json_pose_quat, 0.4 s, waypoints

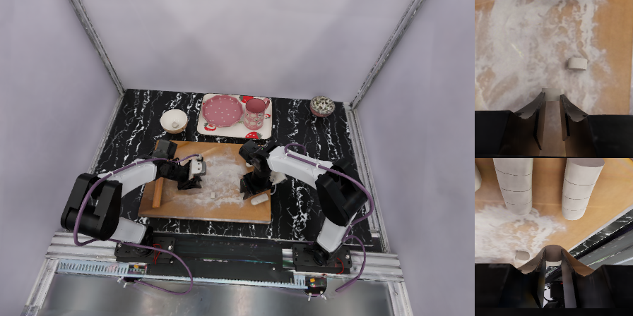R 193 -33 70, -10 12 -99, -89 -45 4, 19. L 233 140 61, 7 -79 -60, -100 -8 -2, 18. Camera -162 1 934, 51 0 -86, 4 -100 2
{"right": {"position": [0.193, -0.033, 0.070], "rotation": [0.024, -0.849, 0.522, 0.073], "gripper": 0.019}, "left": {"position": [0.233, 0.140, 0.061], "rotation": [0.297, 0.656, -0.609, 0.332], "gripper": 0.018}}

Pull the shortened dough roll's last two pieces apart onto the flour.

{"right": {"position": [0.221, 0.035, 0.066], "rotation": [0.034, -0.846, 0.529, 0.064], "gripper": 0.000}, "left": {"position": [0.218, 0.138, 0.063], "rotation": [0.334, 0.628, -0.624, 0.324], "gripper": 0.000}}
